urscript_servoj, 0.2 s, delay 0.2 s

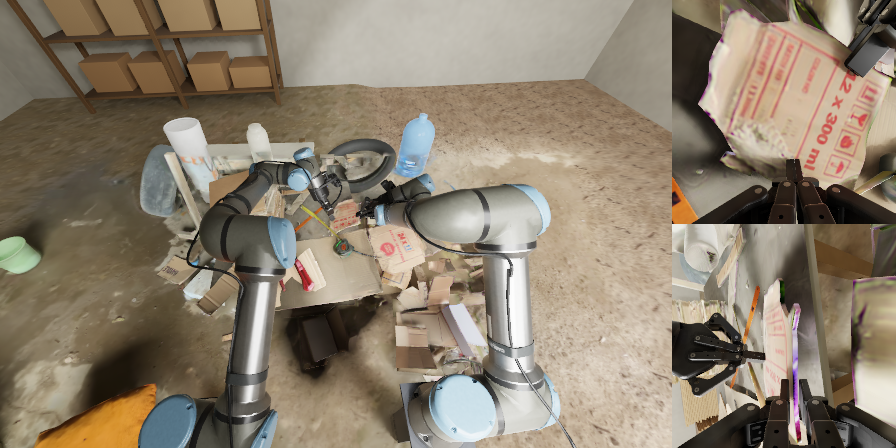R joints -86 -135 -90 -32 142 17, 708 -180 49, 11 78 -62, -8 -61 -79, 13. L joints -100 -148 -49 -86 70 60, 726 -61 23, -26 -34 -91, -88 -31 36, 0. Camera -63 -51 897, 65 -2 -76, -6 -100 -2
servoj([-1.4983, -2.3649, -1.5719, -0.5516, 2.4705, 0.2995]) # right
rq_move(218) # right
servoj([-1.7485, -2.5794, -0.8515, -1.4935, 1.2132, 1.0440]) # left
rq_move(255) # left

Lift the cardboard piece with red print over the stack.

servoj([-1.5030, -2.3728, -1.5728, -0.5350, 2.4910, 0.3064]) # right
rq_move(254) # right
servoj([-1.7485, -2.5793, -0.8498, -1.4961, 1.2131, 1.0440]) # left
